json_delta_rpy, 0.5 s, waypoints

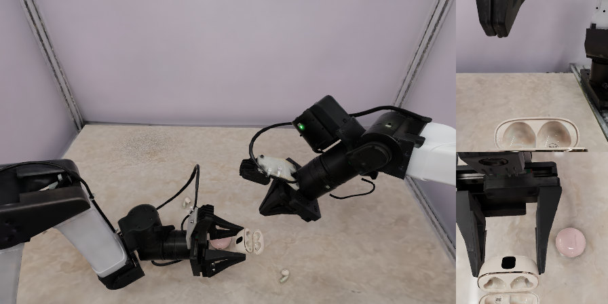R 194 -68 222, 1 65 -76, 100 -2 0, 0. L 171 -17 141, 3 -100 4, -100 -3 1, 53. Camera -146 -6 657, 75 2 -66, 3 -100 0

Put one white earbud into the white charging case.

{"right": {"position": {"x": 147.2, "y": 111.3, "z": -86.8}, "rotation": {"roll": 4.3, "pitch": -0.9, "yaw": -5.3}, "grip": 0.53}, "left": {"position": {"x": 0.0, "y": -0.1, "z": 0.0}, "grip": 0.48}}
